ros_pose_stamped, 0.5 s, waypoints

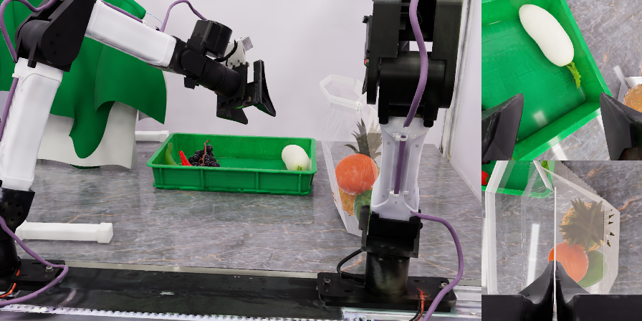R 261 -292 273, 68 24 -70, 11 -97 -22, 1. L 425 -84 171, 66 -59 -47, -46 -81 37, 71. Camera -733 -149 489, 93 8 -35, 9 -100 0
right_pose: {position: {x: 0.2607, y: -0.2916, z: 0.2732}, orientation: {x: -0.921, y: -0.009, z: -0.369, w: 0.126}}
right_gripper: {position: 0.0014}
left_pose: {position: {x: 0.4251, y: -0.0837, z: 0.1705}, orientation: {x: 0.848, y: -0.127, z: 0.431, w: 0.282}}
left_gripper: {position: 0.0712}

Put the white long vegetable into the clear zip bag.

right_pose: {position: {x: 0.2616, y: -0.2891, z: 0.2722}, orientation: {x: -0.920, y: -0.001, z: -0.370, w: 0.131}}
right_gripper: {position: 0.0000}
left_pose: {position: {x: 0.4937, y: -0.1319, z: 0.0939}, orientation: {x: 0.852, y: 0.120, z: 0.457, w: 0.223}}
left_gripper: {position: 0.0705}
